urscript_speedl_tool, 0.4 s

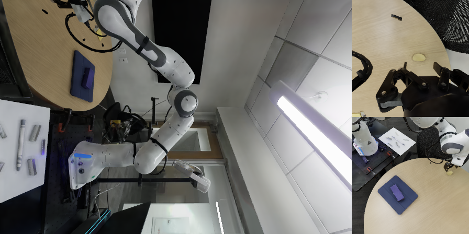R -335 453 -550, 0 100 -3, 96 -1 -29, 81. Camera 499, -96 -3 -27, 3 -100 0

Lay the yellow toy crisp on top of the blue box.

speedl(in_tool([0.001, 0.015, 0.000, -0.01, 0.00, 0.01]), a=5)
rq_move(21)
